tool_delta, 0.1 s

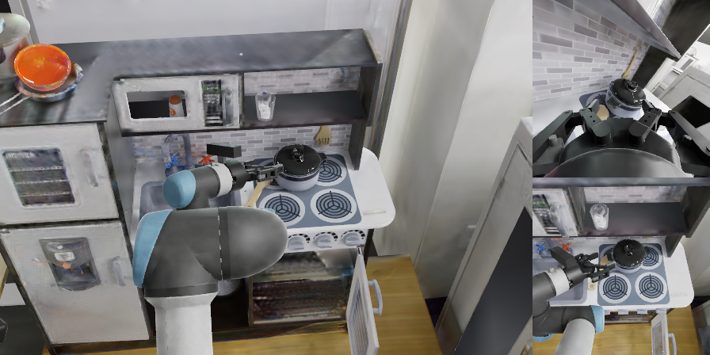R 12 1013 1070, 68 35 65, 73 -38 -56, 85. Camera 1354, 1 70 71, 100 -1 0

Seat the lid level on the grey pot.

R501500505500500500500
